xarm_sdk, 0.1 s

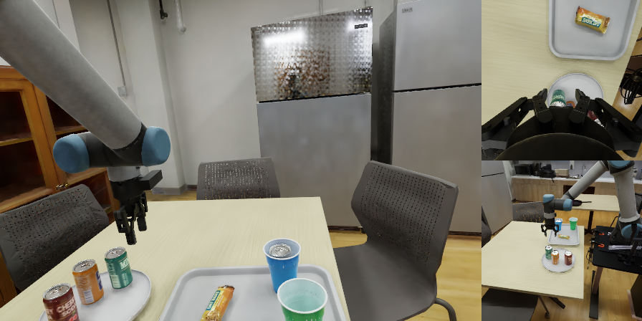R 536 156 169, 0 0 -100, -97 -24 0, 63. Camera -19 -339 503, 92 31 -24, 29 -95 -10
arm.set_servo_cartesian([535.9, 155.5, 169.3, 179.9, 0.2, -75.8])
arm.set_gripper_position(626)

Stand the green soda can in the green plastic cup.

arm.set_servo_cartesian([528.4, 214.9, 164.8, 180.0, 0.2, -75.0])
